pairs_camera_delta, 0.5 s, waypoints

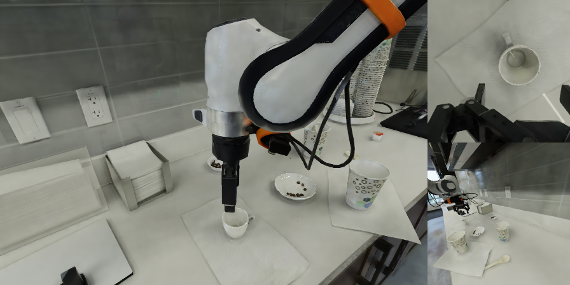R 38 121 501, 4 88 48, -11 48 -87, 88. Camera 456, -5 -88 -47

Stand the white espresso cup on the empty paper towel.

position x=+5 y=+3 z=-3 rotation rx=-0.7 ry=+0.7 rz=-1.3 grip=+1
